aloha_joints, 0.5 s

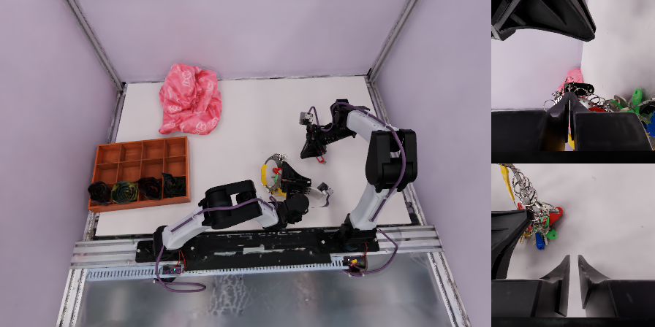R joints 1 106 70 -54 -53 -67, 313 -185 75, -1 80 -60, 92 -22 -31, 14. L joints -78 135 68 65 -67 84, 259 -116 89, 98 -19 -2, -3 -6 -100, 2. Camera -177 47 947, 47 -2 -89, -5 -100 0
[-1.368, 2.362, 1.182, 1.136, -1.174, 1.461, 0.02, 0.011, 1.848, 1.230, -0.947, -0.922, -1.162, 0.16]

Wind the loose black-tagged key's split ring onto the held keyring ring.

[-1.368, 2.362, 1.182, 1.136, -1.174, 1.460, 0.00, -0.010, 2.075, 1.510, -1.386, -1.133, -1.351, 0.16]
